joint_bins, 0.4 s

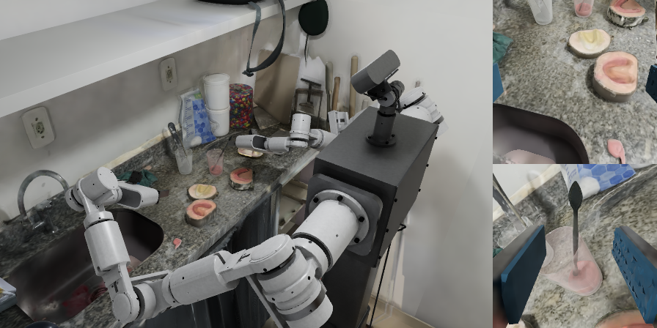R joints -46 79 36 -110 -16 94 89, 587 -226 146, 91 -13 -39, -32 -82 -48, 42. L joints -139 -72 117 -82 -78 77 43, 583 203 204, 23 -82 -53, -97 -26 -1, 94. Camera -210 805 948, 48 -67 -56, -81 -59 0

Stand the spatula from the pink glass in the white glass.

131 133 133 164 126 105 133 115 128 128 128 128 128 128 128 255
